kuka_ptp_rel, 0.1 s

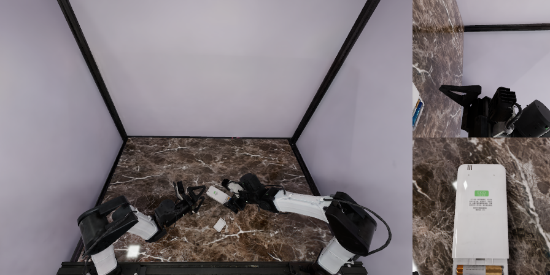R joints 48 101 54 -4 -10 -12, 297 -80 56, 34 56 -76, 85 -52 0, 88. L joints -52 105 27 76 0 -89, 276 55 135, 63 -78 -4, 3 -3 100, 94. Camera -88 60 874, 69 -2 -72, -1 -100 3

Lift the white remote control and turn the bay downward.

R: GRIP(87.9)
L: PTP_REL {A1 -0.03, A2 0.11, A3 0.05, A4 0.11, A5 -0.12, A6 0.06}
L: GRIP(94.6)
